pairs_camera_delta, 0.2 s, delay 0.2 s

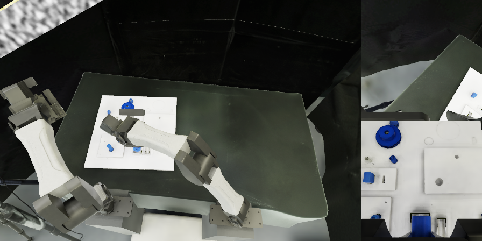R -187 97 908, -1 -1 100, 100 3 1, 28. L -470 -4 762, -46 -16 88, 80 -51 32, 72. Camera 899, 3 -51 -86

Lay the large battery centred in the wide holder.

R: position x=-2 y=+2 z=+4 rotation rx=+0.6 ry=-0.8 rz=-0.7 grip=-10 | L: position x=+0 y=+0 z=+0 rotation rx=+0.1 ry=+0.0 rz=+0.0 grip=+2
